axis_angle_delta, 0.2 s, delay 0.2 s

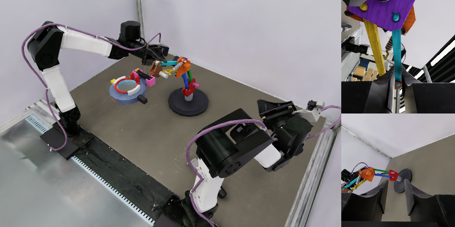R 398 -322 232, 83 56 6, 38 -48 -79, 34. L 313 44 300, 12 -99 -8, 42 -3 91, 11. Camera -230 -399 776, 54 42 -73, 60 -80 -1

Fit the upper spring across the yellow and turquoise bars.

right position: 0.0 -0.1 0.0; rotation: 0.50 0.03 -0.87 0.3; gripper: 3.4
left rotation: -0.28 -0.96 -0.03 0.1; gripper: 2.5
